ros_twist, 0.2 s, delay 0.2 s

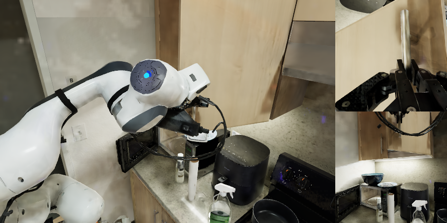R 391 -202 718, 83 28 -49, -32 95 0, 13. Camera -134 -590 986, 65 64 -42, 70 -71 0

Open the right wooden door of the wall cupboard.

twist: {linear: {x: 0.000, y: 0.000, z: 0.000}, angular: {x: -0.02, y: -0.01, z: 0.01}}
gripper: {position: 0.000}
